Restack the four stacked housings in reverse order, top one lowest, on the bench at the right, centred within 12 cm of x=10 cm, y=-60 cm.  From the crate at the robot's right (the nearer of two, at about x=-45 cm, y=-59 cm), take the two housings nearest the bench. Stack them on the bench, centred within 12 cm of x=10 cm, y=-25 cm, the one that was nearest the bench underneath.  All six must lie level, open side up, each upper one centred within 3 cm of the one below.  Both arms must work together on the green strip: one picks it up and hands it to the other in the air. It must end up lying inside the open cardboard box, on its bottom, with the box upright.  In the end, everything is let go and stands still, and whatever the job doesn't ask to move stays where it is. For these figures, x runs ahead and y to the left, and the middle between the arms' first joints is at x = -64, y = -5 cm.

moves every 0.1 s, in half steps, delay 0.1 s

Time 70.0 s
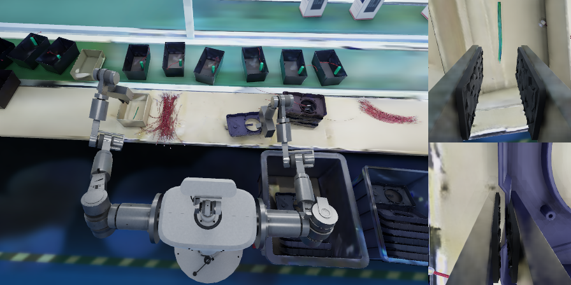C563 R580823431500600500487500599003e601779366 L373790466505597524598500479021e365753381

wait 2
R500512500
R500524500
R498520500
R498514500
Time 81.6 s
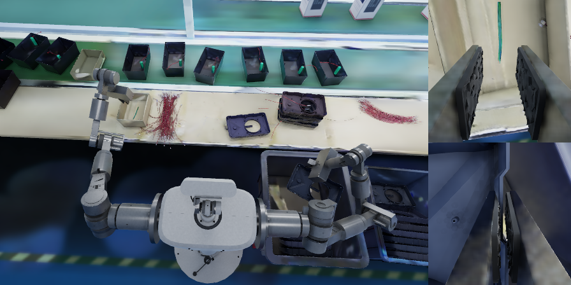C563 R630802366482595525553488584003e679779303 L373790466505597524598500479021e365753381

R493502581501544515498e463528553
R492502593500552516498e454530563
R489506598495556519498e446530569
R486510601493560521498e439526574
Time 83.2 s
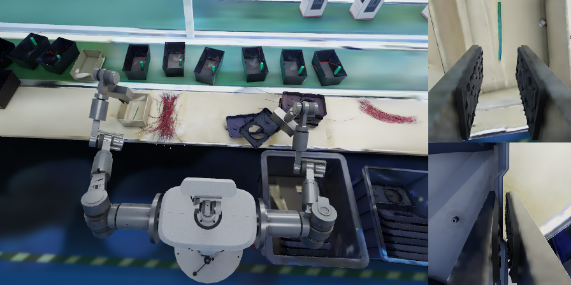C563 R601814432499599517563514424003e614785360 L373790466505597524598500479021e365753381

R436496511491540487498e413470528
R443494507493534486498e421472522
R452492503495530486498e430474516
R459490500497526487498e441476513
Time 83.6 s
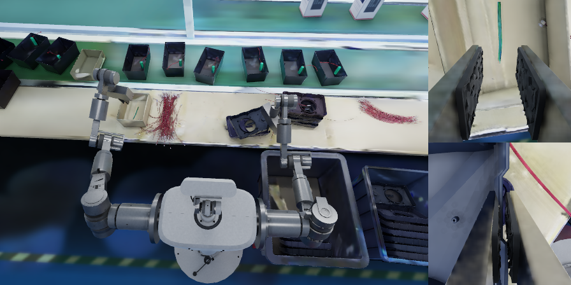C563 R588814434512599509538504408003e596779366 L373790466505597524598500479021e365753381

R467492500498520489498e455482508
R478494499499514494498e468486505
R488494499501508496498e481492502
R496498501e492496500
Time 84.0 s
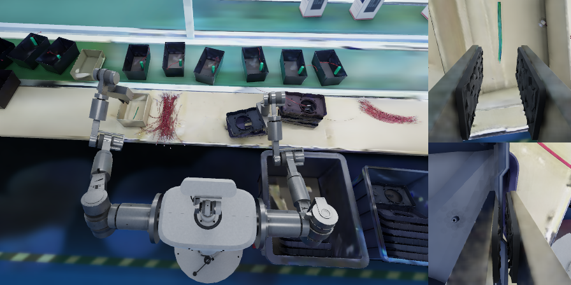C563 R583813434519598506525501403003e588775367 L373790466505597524598500479021e365753381

hold
hold
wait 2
R498512500
R500524500
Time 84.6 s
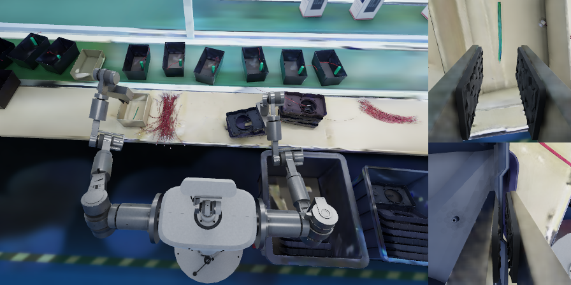C563 R582813434520598506525501403003e587776367 L373790466505597524598500479021e365753381

R500526500
R500520498
R500516500
R500508500500500500530e489504495
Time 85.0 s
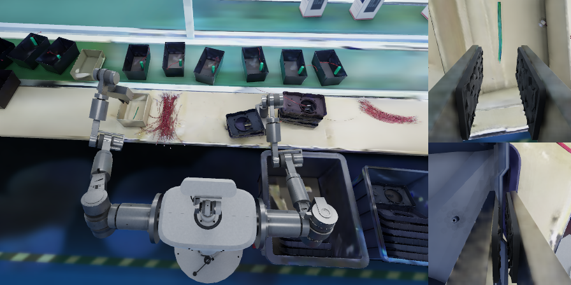C563 R582817434520598506525501403003e586778366 L373790466505597524598500479021e365753381

R500502500500500500530e488500497
R498500500498500500515
hold
hold
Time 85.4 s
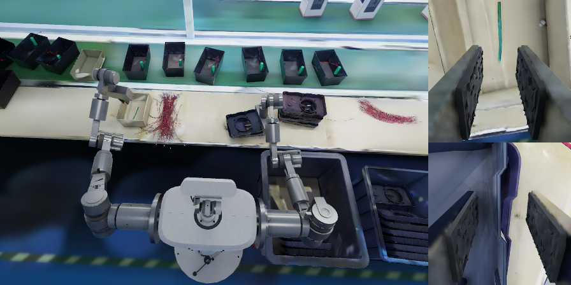C563 R582818434520598505524500403032e585778365 L373790466505597524598500479021e365753381

hold
R500490500
R500476500
R500470500
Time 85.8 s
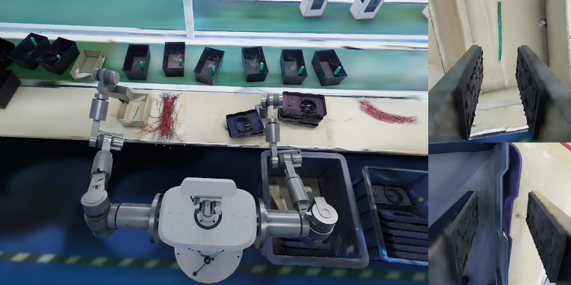C563 R582817434520598505524500403032e585777366 L373790466505597524598500479021e365753381

R500470500
R500472500
R500472502
R500476502
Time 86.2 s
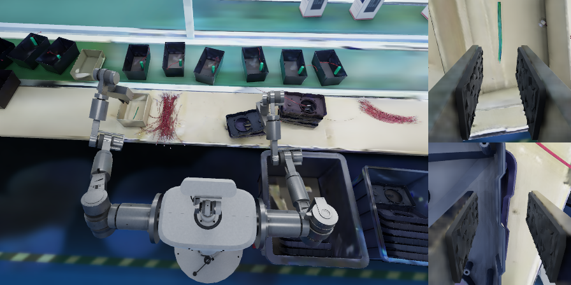C563 R582811434520598505524500403032e585774367 L373790466505597524598500479021e365753381

R499476494e486496499
R499476485e484502496
R498478483
R498478483
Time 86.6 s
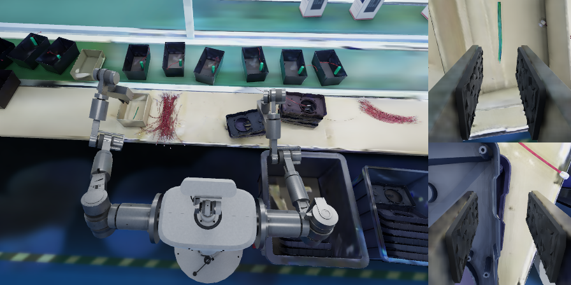C563 R582805432520598505524500403032e583772368 L373790466505597524598500479021e365753381

R498478481
R500478482
R500478484
R500478484
